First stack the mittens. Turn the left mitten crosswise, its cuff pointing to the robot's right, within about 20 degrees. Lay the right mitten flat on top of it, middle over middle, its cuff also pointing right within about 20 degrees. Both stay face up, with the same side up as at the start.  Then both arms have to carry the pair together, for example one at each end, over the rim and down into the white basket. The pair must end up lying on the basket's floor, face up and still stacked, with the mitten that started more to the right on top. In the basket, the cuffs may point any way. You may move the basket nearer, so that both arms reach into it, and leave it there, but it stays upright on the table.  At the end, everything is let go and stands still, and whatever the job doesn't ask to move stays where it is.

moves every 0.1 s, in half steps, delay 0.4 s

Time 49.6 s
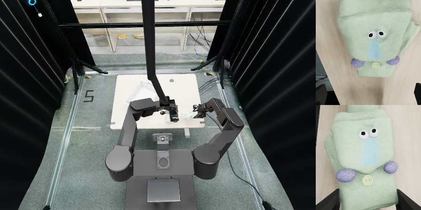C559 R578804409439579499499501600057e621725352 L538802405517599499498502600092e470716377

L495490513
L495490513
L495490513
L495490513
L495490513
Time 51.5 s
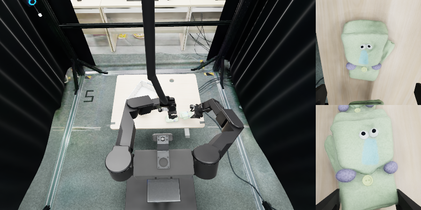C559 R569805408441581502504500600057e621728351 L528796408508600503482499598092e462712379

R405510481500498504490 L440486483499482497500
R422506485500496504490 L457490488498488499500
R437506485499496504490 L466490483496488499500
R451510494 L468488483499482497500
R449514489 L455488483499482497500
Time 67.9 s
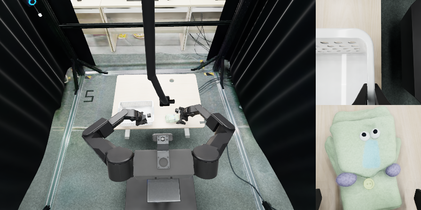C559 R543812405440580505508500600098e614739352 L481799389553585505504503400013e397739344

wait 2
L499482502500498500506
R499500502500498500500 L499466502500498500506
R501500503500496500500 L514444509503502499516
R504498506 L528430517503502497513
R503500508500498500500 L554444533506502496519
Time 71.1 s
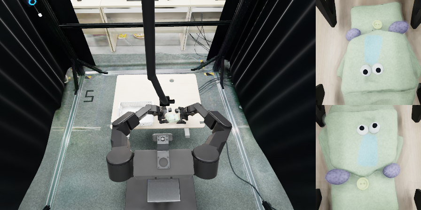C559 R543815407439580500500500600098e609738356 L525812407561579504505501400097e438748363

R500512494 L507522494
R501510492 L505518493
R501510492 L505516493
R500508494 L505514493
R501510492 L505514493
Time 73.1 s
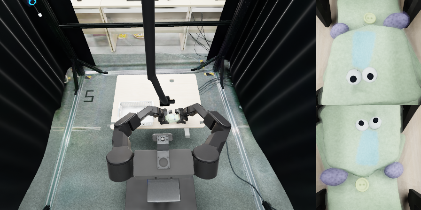C559 R543817407439580499499500600065e608739356 L526816406561579502504500400063e440750363

R500490500500500500484 L496488499
R500480500 L496478499
R500458500 L496458500
R497438503 L496438500
R491420507 L491416507506502496490
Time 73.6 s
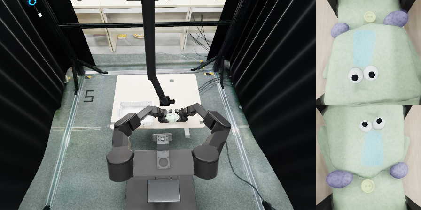C559 R543816407440580499500501600056e609738356 L526816406560580503505500400063e439750362

R483408511506498502490 L482404513508502495490
R461404517507498503490 L459404517508502495490
R445406522509498504490 L445404522510502497490
R434420522509498504490 L433418524510502497490
R431438518508498501490 L426436521509502499490
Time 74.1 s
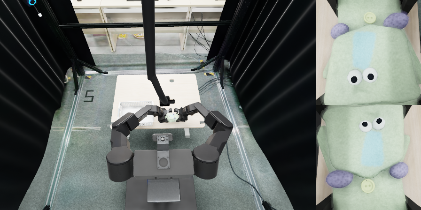C559 R541808404441581496500505600056e610736356 L523807403559581500505496400063e434749361

R440454516506498502490e476502519 L436450516506502500490
R440460516506498502490e472504517 L437458514506502500490e452482486
R433462517505500504490 L432458517509502499490e451480483
R439468513506500502490 L435462514507500498490
R444474511 L439468513506500500490
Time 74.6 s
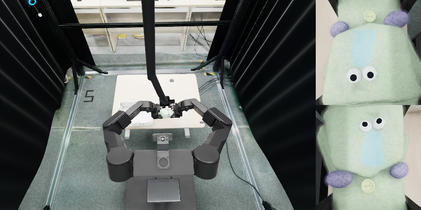C559 R527795406441581497499503600056e607734359 L509795405560580501505497400063e421744359

R453478512 L451474511507502498490
R454478514 L453476512506502500490
R460478515 L458476514
R470480516 L469476514
R476480519 L475476514507500498490
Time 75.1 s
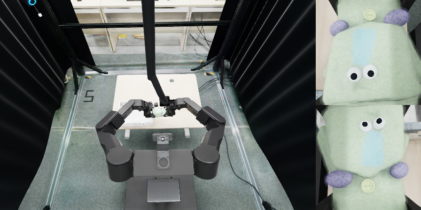C559 R513792407440580498499502600056e600736363 L495792406560580501505498400063e412741356

R480480518 L477476515507500498490
R483482517 L480478514
R484484515 L480478512
R483484517 L480478512
R483482517 L480478514
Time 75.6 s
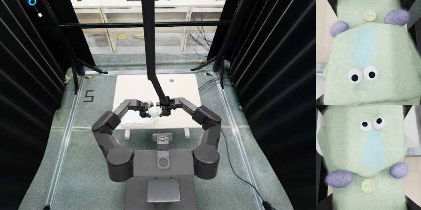C559 R506792407440580498499502600056e594737366 L488792406560580502505498400063e408739354

R489482517 L486478514
R495482518 L493478512
R498482516 L496478511
R498482516 L495478513
R498482516 L496478511
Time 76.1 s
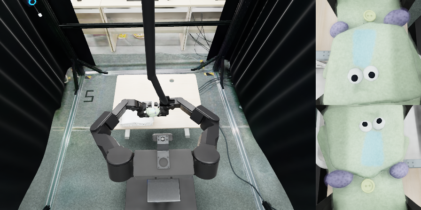C559 R502792407440580497499502600056e592737367 L485792406560580501505498400063e406739353

R498482516 L496478511
R499486513 L496482509
R502494507 L498490506
L499494502
L499494502
L499494502
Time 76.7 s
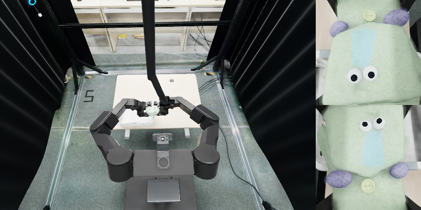C559 R502790409440580499499501600056e591737367 L484790408560580503505500400063e406738353

L500496500
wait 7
R485500501 L485498501
R470500501 L469498503
R445502505 L444500506498502499490
R431504508501502498490 L431504508
R451502509 L450506509
R454510508501502498490 L452514507
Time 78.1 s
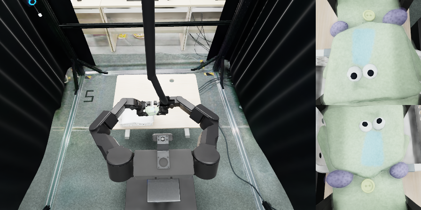C559 R499789409439579499499501600056e589737368 L481789408560580503504501400063e404737352

R445516509 L447520510498500499490
R456516509 L455518506
R455520506501504498490 L451524505
R448526508 L446532507498500499490
R460526504 L459530501494498498490
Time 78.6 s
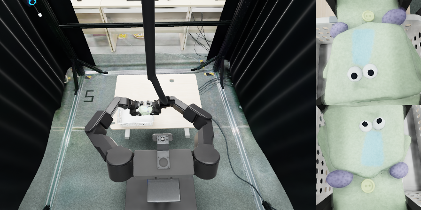C559 R485791410439579499500501600056e578738371 L467790410560580502501502400063e400734350

R467538502 L467540498493496497490
R464548499e451518494 L462552498e503500503
R465564495e445520494 L464566493492496499490e506498507
R473568492 L470570489493498502490
R484560496 L481562493
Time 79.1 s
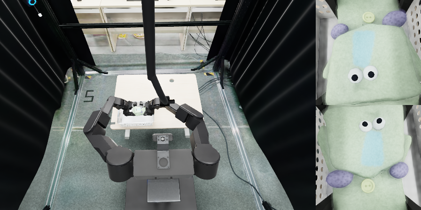C559 R474795412438578501502500600056e565740372 L456794412560580503499504400063e399733349

R494558498 L491558495493496502490
R505552498 L501556492493498502490
R508548495 L504554491494498500490
R505544491 L502546490494498500490
R505542491 L502544488493498502490
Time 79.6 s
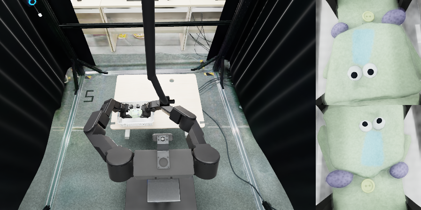C559 R467807412438578501502500600056e555742371 L449806412560580503501504400063e400734350

R505534491 L502536488493498502490
R506526490 L504530489
R506520490 L505526487
R504518489 L504522489
R504518489499500497528 L505522487496500500522e507502505
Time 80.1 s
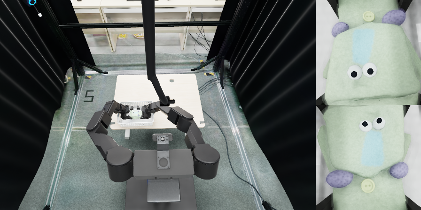C559 R467813412438579501502500600056e551742371 L449812412560580503501503400063e403735352

R504518489499500497528 L504522489496500500522
R501510487498498499522 L498520489495500502518
R497500492500498500505 L499512497
R497502492 L502506501
R495502490 L504504500
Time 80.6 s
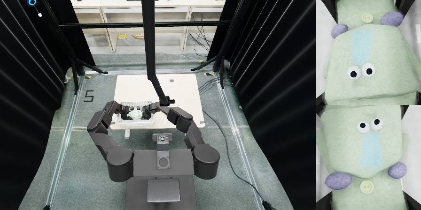C559 R468815412439579502503500600079e551742371 L450814411561580501500502400082e403735353

R495502490 L503504499
R495488492 L501488498
R495474490 L500476500
R493444491 L497448501
R492420493502496507500 L497422503
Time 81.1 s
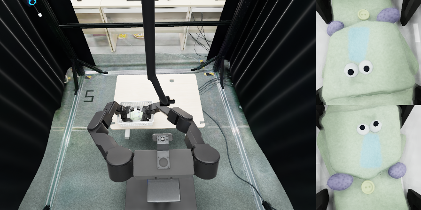C559 R468815412439579502503500600083e552743371 L450815411560580501501501400083e404735353

R501396498503496508500 L478402507507500498500
R510382497503496508500 L470388512507502498500
R528372504505494508505 L452384514509502499505e454430485
R544372504508494507505 L440386516509500499505e456422485
R542396503509496505505 L437418504505502504505
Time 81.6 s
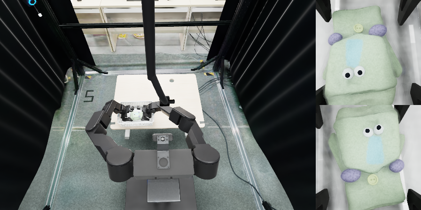C559 R470807410443582500504503600083e558742371 L449805409560580499502497400083e400731350

R529418498506496507500 L452444501
R507448494504496506500 L477472498
R495466496506496507500 L488484504e491478496
R494474498505496504500 L489490502e493482497
R496476499503496503500 L489490500
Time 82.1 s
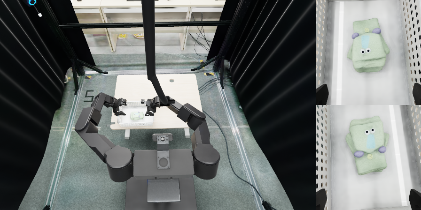C559 R480787411442581500504503600089e572739372 L439784410561579500501499400089e392720347

R496476499505498504500 L491488501
R497476501505498504500 L491488501
R498480499 L496488500
R499488502 L500492500
R500494500
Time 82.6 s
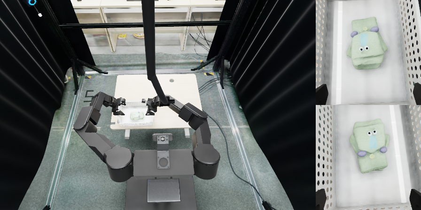C559 R480785410441581500503502600089e574738372 L438783410561579500501499400089e391718348

hold
hold
hold
hold
hold
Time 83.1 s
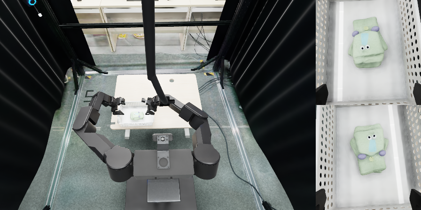C559 R480783410440580501502501600089e575738372 L437782410561579501501500400089e391717347

hold
hold
hold
hold
hold
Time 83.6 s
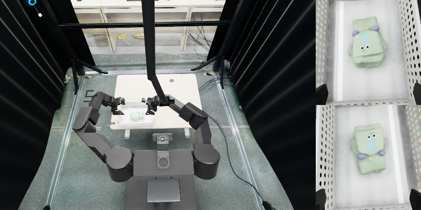C559 R480782410440580501502500600089e575738372 L437782410561579501501500400089e391717347

hold
hold
hold
hold
hold
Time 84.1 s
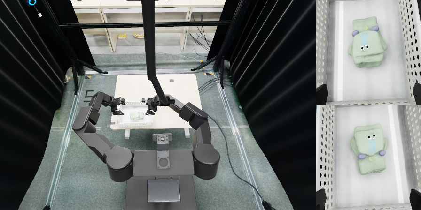C559 R480782410440580501502500600089e575738372 L437782410561579501501500400089e391717347

hold
hold
hold
hold
hold
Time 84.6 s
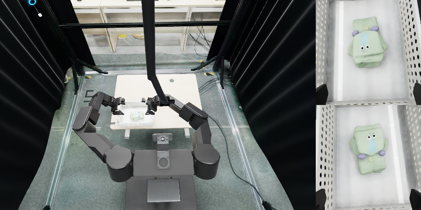C559 R480782410440580501502500600089e575738372 L437782410561579501501500400089e391717347

done
